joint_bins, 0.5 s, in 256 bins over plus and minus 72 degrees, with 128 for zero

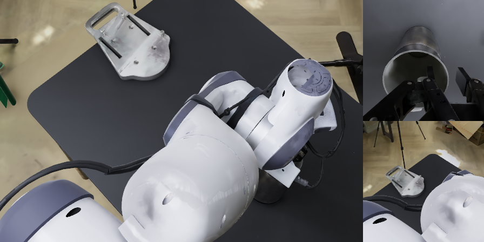R joints -6 15 12 -124 -3 138 -4, 557 61 221, -1 1 -100, -20 98 1, 36. Camera 199 -67 1169, 25 29 -92, 76 -65 0

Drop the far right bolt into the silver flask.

129 121 129 132 130 117 129 104
